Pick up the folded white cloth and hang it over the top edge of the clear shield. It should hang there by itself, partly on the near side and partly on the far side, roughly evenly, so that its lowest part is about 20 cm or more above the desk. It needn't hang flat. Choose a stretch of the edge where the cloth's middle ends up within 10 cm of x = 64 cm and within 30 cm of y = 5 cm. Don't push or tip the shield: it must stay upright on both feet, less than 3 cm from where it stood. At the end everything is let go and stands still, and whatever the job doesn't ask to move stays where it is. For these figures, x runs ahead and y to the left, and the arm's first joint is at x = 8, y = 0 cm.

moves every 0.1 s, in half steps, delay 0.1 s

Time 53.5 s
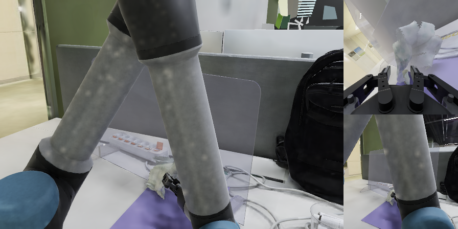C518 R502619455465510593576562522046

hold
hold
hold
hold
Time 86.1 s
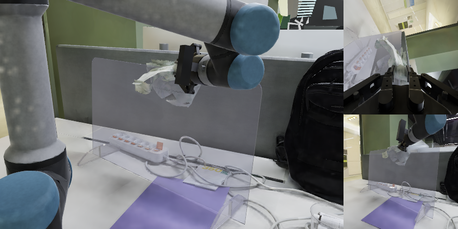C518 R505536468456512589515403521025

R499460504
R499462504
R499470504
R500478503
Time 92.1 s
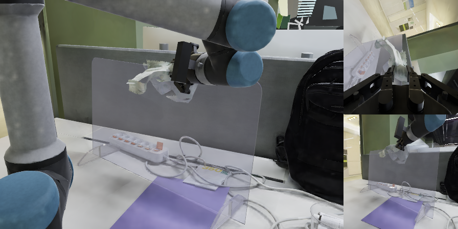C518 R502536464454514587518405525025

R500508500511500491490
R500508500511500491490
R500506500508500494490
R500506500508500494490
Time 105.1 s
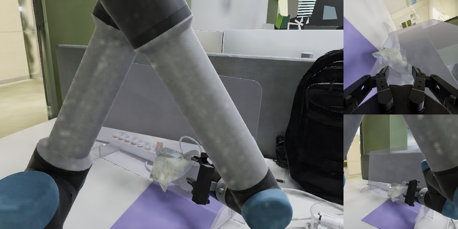C518 R516607449455515588524407528053

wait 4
R496498505
R492498509
R487500512
R484500515
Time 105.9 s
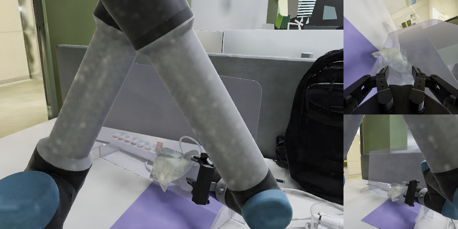C518 R515608450455515588524407528053

R483500514
R484498513
R485498511
R485498511
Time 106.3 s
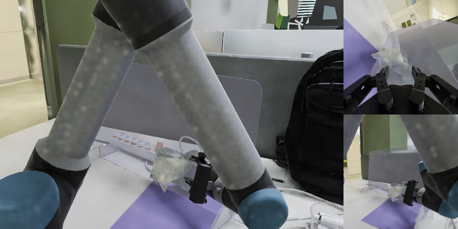C518 R514608451455515588524407528053

R488498511
R488498511
R489498509
R488498508
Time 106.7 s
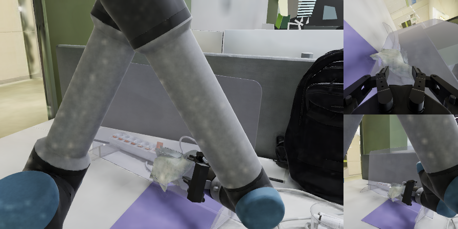C518 R513608453455515588524407528053

R489496506
R489496506
R490496505
R490496505
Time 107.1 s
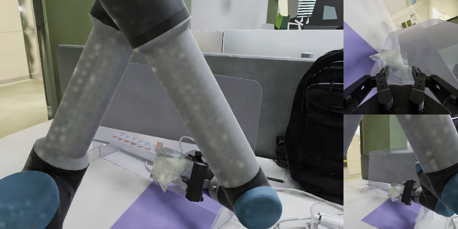C518 R512608454455515588524407528053

R490498505
R492498506
R492498506
R492498506
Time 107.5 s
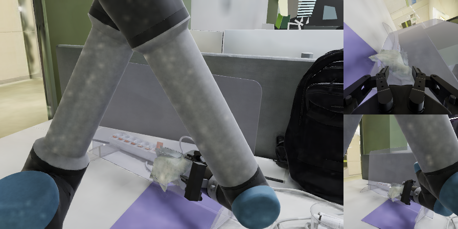C518 R511608454455515588524407528053

R492496503
R490496505
R490496505
R492496503
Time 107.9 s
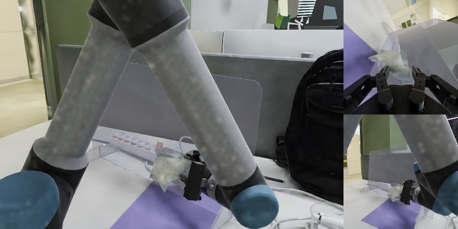C518 R511608455455515588524407528053

R493498502
R496498502
R496498502
R496498502
R497498500
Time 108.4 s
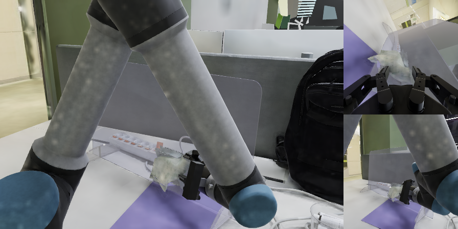C518 R510608455455515588524407528053

hold
hold
hold
hold
R500500500500500500460
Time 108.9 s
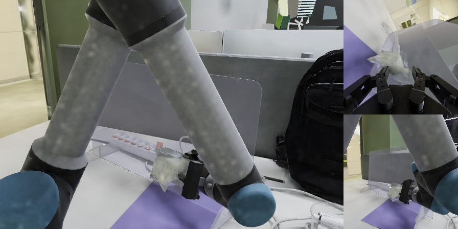C518 R510608456455515588524407528053

R500500500500500500460
R500500500500500500460
hold
R500500500500500500460
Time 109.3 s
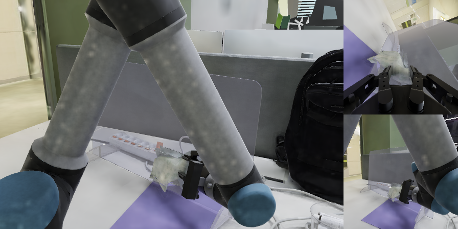C518 R510608456455515588524407528035

R500500500500500500472
R500500500500500500474
R500500500500500500474
R500500500500500500474
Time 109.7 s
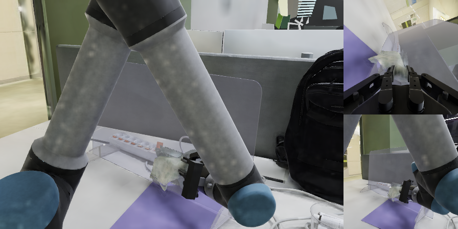C518 R510608456455515588524407528026

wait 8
R500494500
R502490501
R502482501
R502474501
R504466501
R504458501
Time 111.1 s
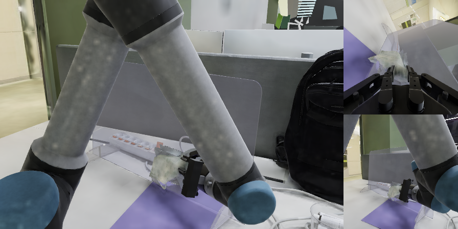C518 R509606456455515588524407528026

R506462502
R505458504
R505456504
R505456504
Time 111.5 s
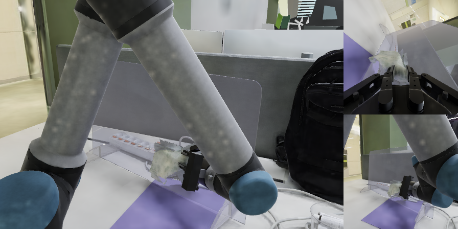C518 R510602456455515588524407528026

R505466504
R503476503
R503486503
R504492501
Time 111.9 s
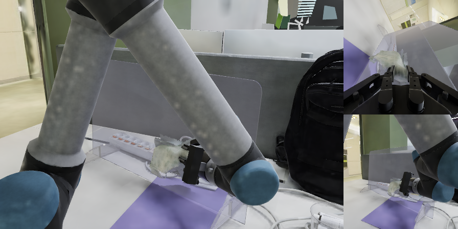C518 R510598456455515588524407528026

R504494501
R504496501
R502498501
R502498501
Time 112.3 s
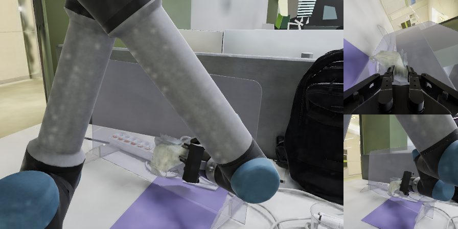C518 R510597456455515588524407528026

hold
hold
hold
hold
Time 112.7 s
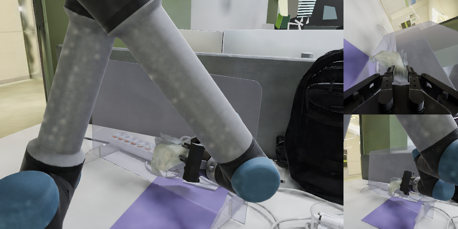C518 R510597456455515588524407528026

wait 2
R500488500
R502476501
R502472501
R502466501
R502460501
R503456503
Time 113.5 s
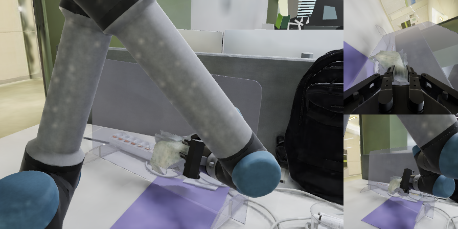C518 R510594456455515588524407528026

R503452503
R503452503
R503462503
R502462501
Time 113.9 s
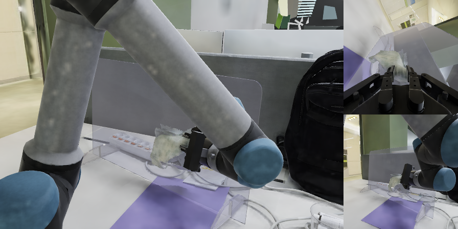C518 R511588457455515588524407528026

R502462501
R503458503
R503454503
R503452503
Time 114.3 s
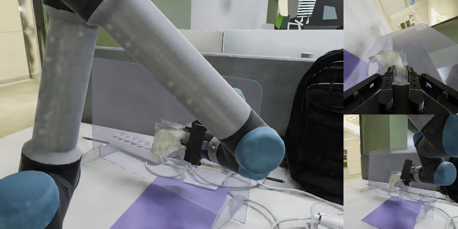C518 R511583457455515588524407528026

R503450503
R503454503
R503454503
R503454503
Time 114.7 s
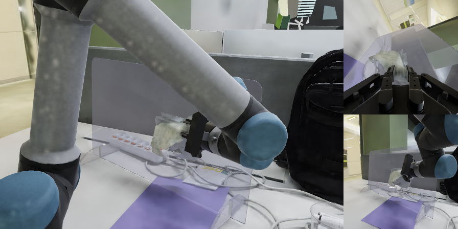C518 R511578457455515588524407528026

R503452503
R503450503
R502450504
R502450504
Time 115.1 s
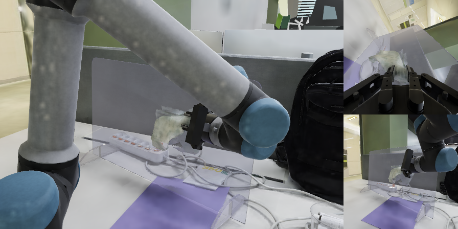C518 R512572457455515588524407528025

R500454503
R502454501
R502454501
R503452503
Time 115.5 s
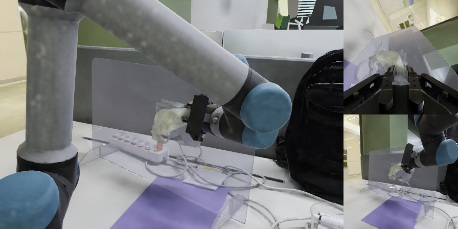C518 R512566458455515588524407528025

R503452503
R503450503
R503450503
R503454503
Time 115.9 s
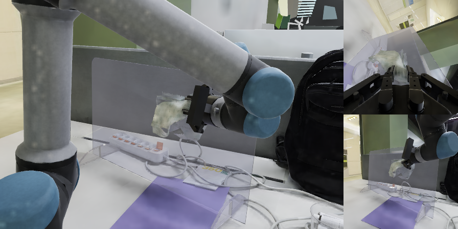C518 R512561458455515588524407528025

R503454503
R502454501
R502452501
R502452501
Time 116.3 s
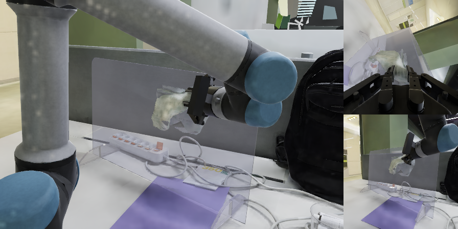C518 R512555458455515588524407528025

R503450503
R502452504
R502452504
R502452504
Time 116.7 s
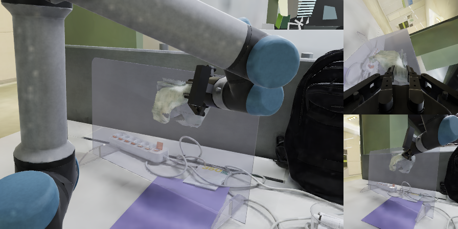C518 R513549459455515588524407528025

R503452503
R503450503
R502460501
R502460501
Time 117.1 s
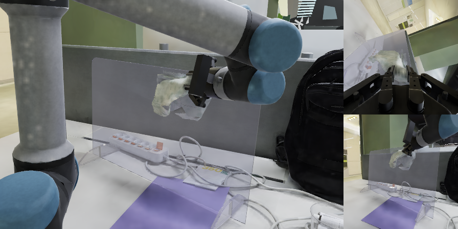C518 R513543459455515588524407528025

R502460501
R502456501
R502462501
R502460501
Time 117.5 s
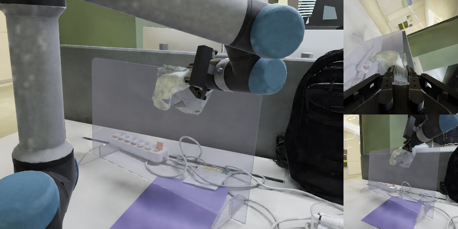C518 R513538459455515588524407528025

R502458501
R502462501
R502470501
R500482503
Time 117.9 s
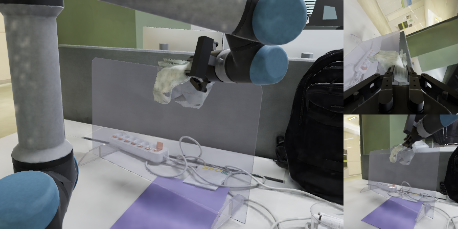C518 R513534460455515588524407528025

R499490502
R500496500
hold
hold
